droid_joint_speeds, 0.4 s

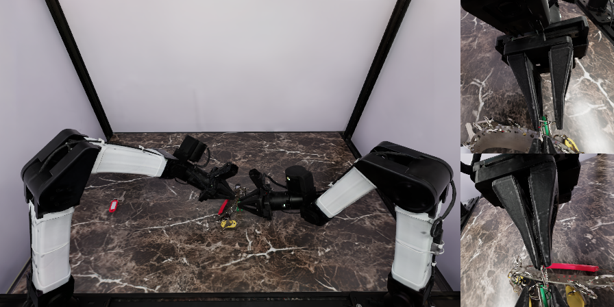R joints 42 112 39 52 -42 2, 270 -38 74, 13 96 -26, 94 -20 -26, 19. L joints -40 115 75 -10 48 41, 284 -4 92, -16 -84 -51, -98 18 2, 2. Camera -171 2 656, 76 0 -65, -1 -100 0

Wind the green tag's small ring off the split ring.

[0.00, 0.04, 0.00, 0.08, 0.00, -0.57, 0.81, 0.01, 0.01, 0.01, -0.01, 0.00, 0.01, 1.00]
